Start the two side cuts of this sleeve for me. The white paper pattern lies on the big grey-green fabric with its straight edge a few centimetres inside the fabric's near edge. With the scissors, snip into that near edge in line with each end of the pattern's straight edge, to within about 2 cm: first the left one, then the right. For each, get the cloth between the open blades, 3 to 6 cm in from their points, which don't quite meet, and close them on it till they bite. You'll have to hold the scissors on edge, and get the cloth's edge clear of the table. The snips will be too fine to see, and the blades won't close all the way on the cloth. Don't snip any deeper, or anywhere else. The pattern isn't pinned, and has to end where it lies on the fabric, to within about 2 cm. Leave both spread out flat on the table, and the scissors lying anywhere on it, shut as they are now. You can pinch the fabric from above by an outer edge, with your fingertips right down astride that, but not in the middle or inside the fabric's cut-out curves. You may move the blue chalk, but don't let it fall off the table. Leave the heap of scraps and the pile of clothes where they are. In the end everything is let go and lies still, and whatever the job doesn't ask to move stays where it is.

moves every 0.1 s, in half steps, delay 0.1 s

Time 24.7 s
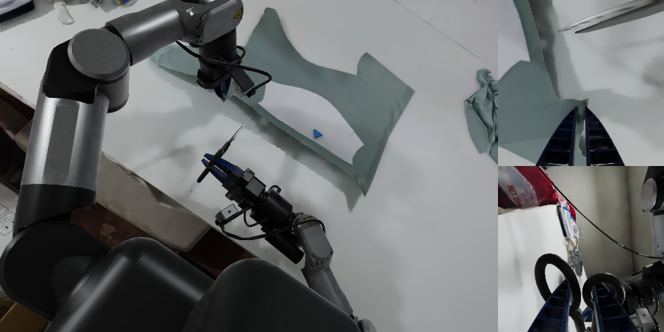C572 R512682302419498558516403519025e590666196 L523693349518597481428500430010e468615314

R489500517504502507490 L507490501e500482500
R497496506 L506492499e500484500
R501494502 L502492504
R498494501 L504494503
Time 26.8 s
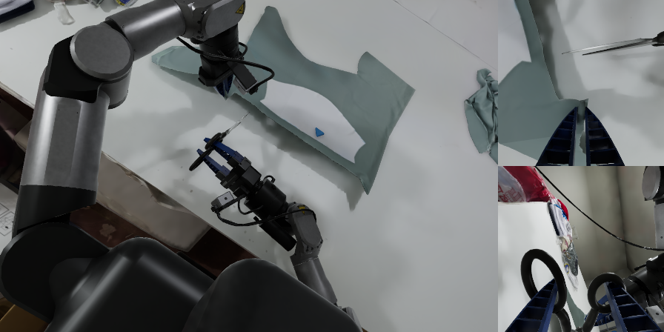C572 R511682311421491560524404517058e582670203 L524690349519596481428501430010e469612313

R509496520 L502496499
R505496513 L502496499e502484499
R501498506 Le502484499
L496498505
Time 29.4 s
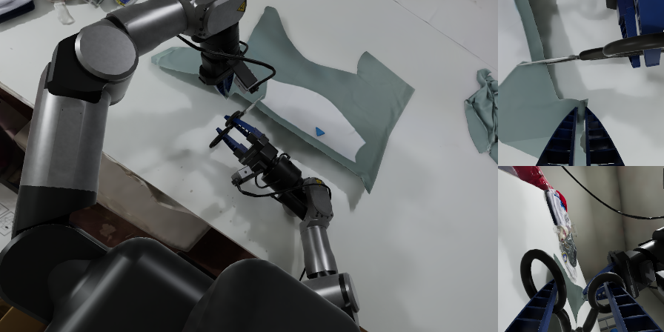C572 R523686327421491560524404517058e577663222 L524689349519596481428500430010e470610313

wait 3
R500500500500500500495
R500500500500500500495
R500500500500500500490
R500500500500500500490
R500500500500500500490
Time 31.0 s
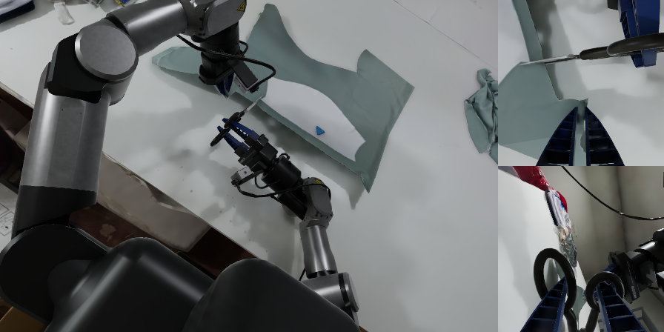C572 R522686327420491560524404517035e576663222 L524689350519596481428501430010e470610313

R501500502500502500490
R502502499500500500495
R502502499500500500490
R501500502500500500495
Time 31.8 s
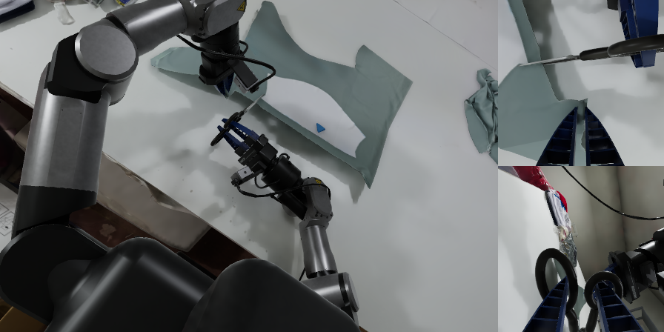C572 R522686327420491560524404517032e576663222 L524689350519596481428501430010e470610313

R502500499500500500505
hold
hold
R500500500500500500490 L501500502
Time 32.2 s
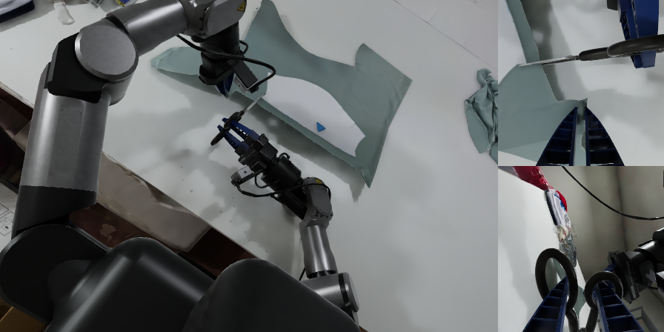C572 R522686327421491560524404517032e576663222 L524689350519596481428501430009e470610313

L505500504
L505500504
hold
hold
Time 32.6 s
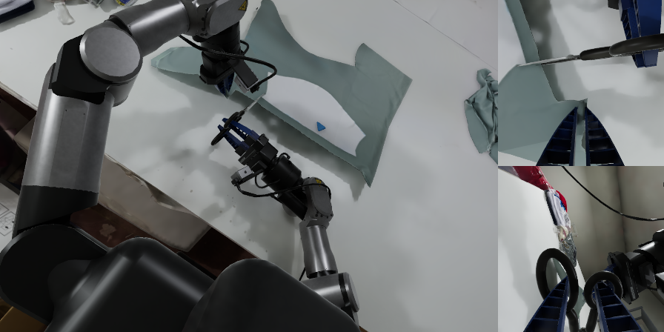C572 R522686327421491560524404517031e576663222 L524689350519596481428500430009e471611313

hold
R500500500500500500471
hold
hold
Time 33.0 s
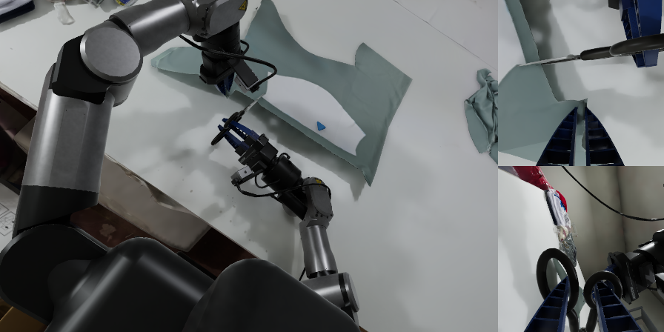C572 R522686327421491560524404517030e576663222 L524689350519596481428500430009e472611313

hold
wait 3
R500500500500500500530
R500500500500500500530
R499502498500500500524
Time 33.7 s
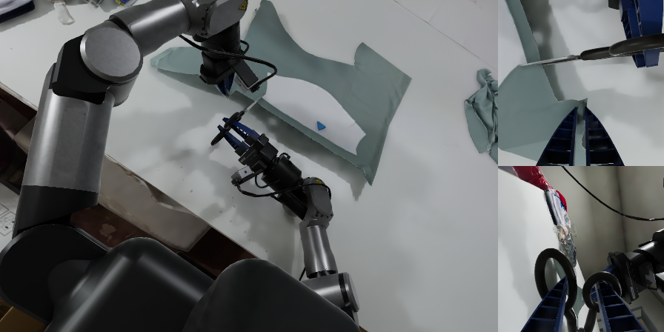C572 R523686327421491560524404517044e576663222 L524689350519596481428500430009e472611313

R499502498500500500505
hold
hold
hold
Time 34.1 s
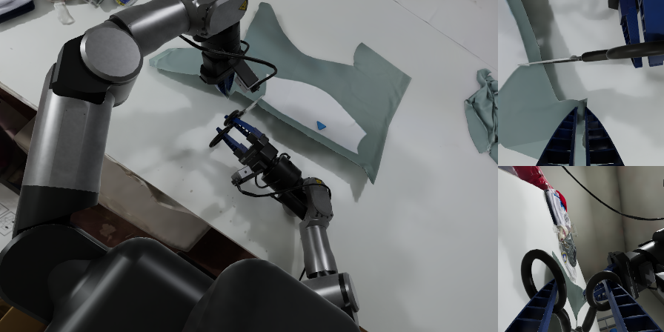C572 R523686327421491560524404517058e577663221 L524689350519596481428500430009e472611313

R488494486
R477488474
R451476443
R433464423
R472468411500500500500 L496500497
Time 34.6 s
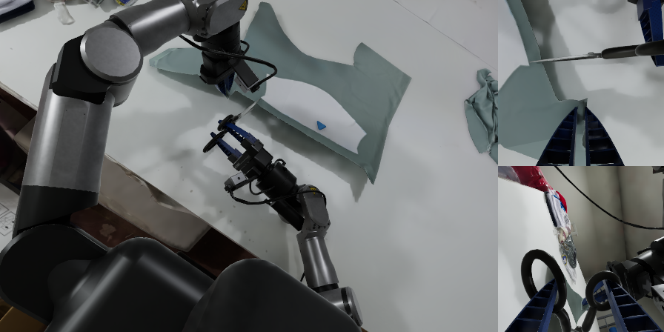C572 R517683320421492561523404517058e581666212 L524689350519596481428500430009e471611313

R523480412500504500500 L495500496
R573498429499508498500 L496500497
R590504440500508500500 Le497486499
R604506448500510500500 Le500486500
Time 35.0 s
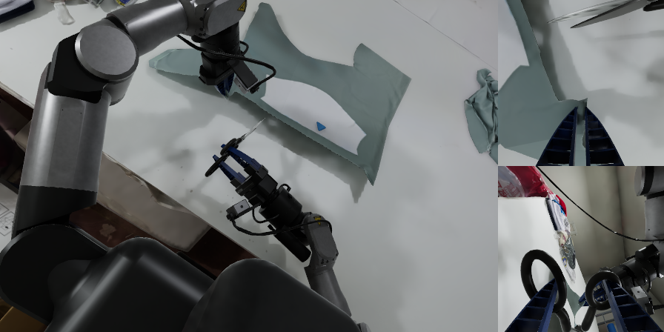C572 R523679304423492564524404516058e589668193 L524689349519596481428500430009e470610313

R602508449498510501500 L495502503
R604506448499510498500
R604506448499510498500
R602506449500510500500e506488440
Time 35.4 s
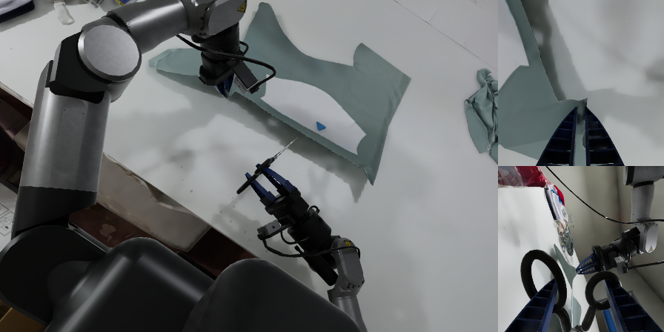C572 R544680294428492569525404515058e594664180 L524689349519596481428500431009e471609313

R604508448500510500500e501488447
R605510450497512499500
R603510451497512499500
R584508459499508498500
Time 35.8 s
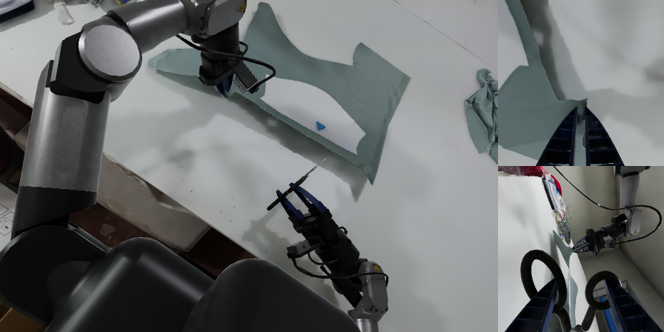C572 R565681283433492574526404513058e596661170 L524689349519596481428500430009e471609313

R569508467499508498500
R545504478 Le502490499
R528504485 Le502488499
R512500493
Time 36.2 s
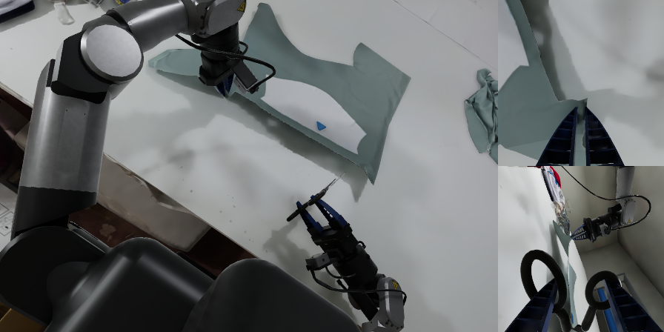C572 R577683277436493576526404513058e598658166 L524689349519596481428500430009e471608313

R504500500
hold
hold
hold
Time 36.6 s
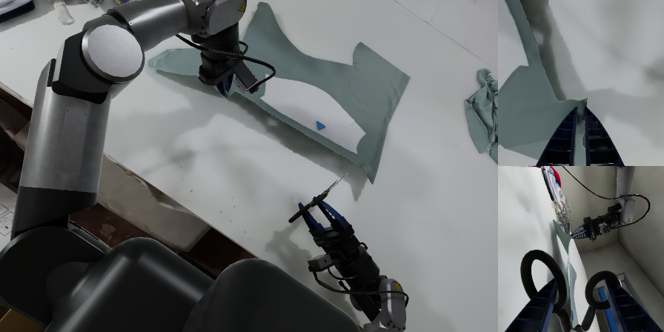C572 R578683277436493577526404513058e598658166 L524689349519596481428500430009e471608313

hold
hold
hold
R500498500500500500460
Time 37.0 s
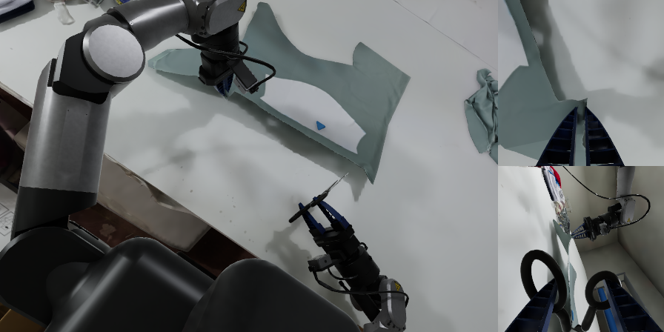C572 R578683277436493577526404513058e598658166 L524689349519596481428500430009e471607313

R500500500500500500460
R500500500500500500460
R500500500500500500474
R500500500500500500475
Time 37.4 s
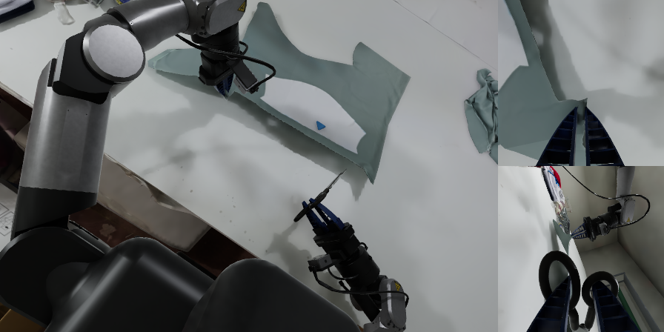C572 R578683277436493577526404513026e598658166 L524689349519596481428500430009e471607313

R500500500500500500475
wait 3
R504500486496498493490
R509500475491496487490
R520502446480492472490
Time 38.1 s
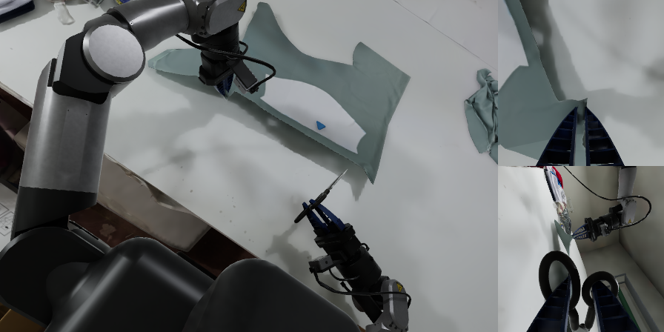C572 R578682275435496576523404515026e600655164 L524689349519596481428500430009e471607313

R526502422474488460490
R530502413471486454490
R530502413469484455490 L500500500500502500491
R530506413469484455490 L500500500500504500491
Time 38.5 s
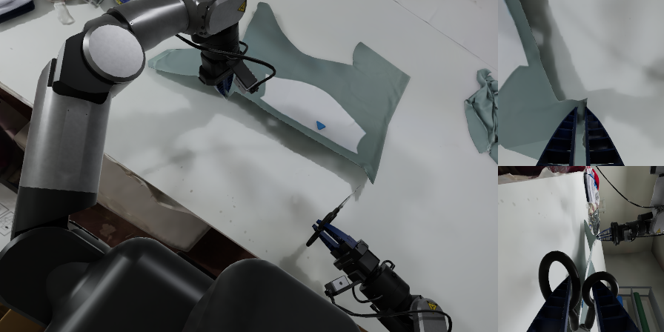C572 R583683263432524570498405530026e607639155 L524689349519596481428500430009e471607313

R530510413469486455490e514374472 L500500500500504500491
R529522411470486457490e505380484 L500500500500506500491
R530528413470486457490 L500500500500506500491
R529540411469486455490 L502500499500506500491
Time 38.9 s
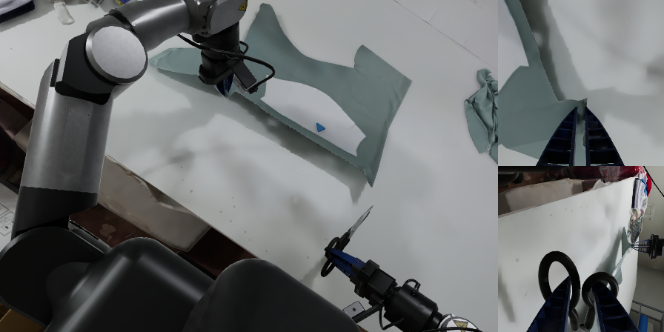C572 R591685243441562552462422549026e611611149 L524689350518596481426501433009e472608313

R528546410467484456490 L500500500500506500491
R525550404465484457490 L500500500500506500491
R526542410470486457490
R525538416473486458490 L499500498500506500491
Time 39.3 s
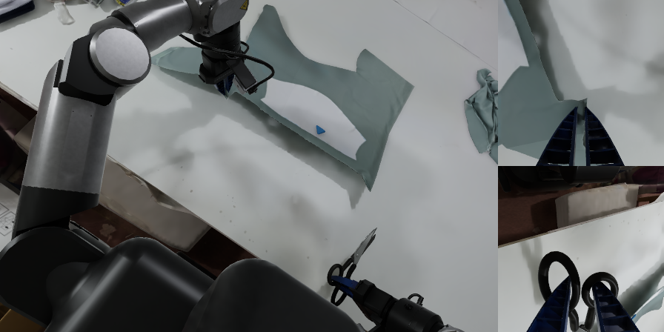C572 R598695225462588529434452559026e609596148 L524689350518596481424501435009e473608313

R524538419474486460490
R523542417472486461490
R523544417472486461490
R510566442479488475490
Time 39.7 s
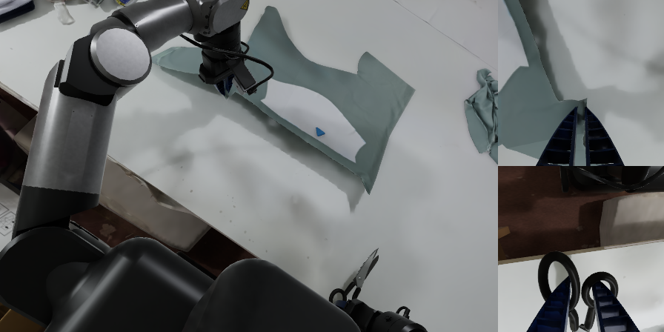C572 R606703208491599507419488558026e608595147 L524689349517596480423501436009e473608313

R498588467487492489490
R496572475492496498490
R495546478494496501490
R499526489
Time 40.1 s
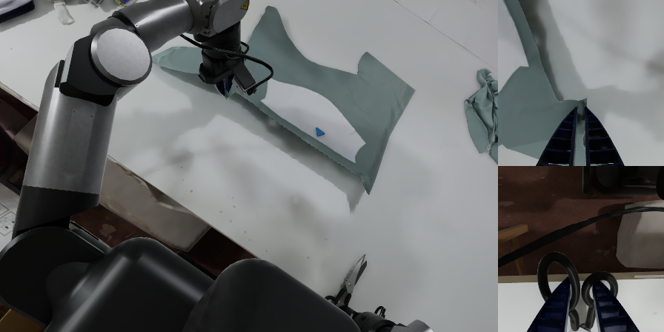C572 R606717203499600501416499555026e615590163 L524689349517596480422501437009e473608313

R498514492
R501506497
R500504500
R500502500
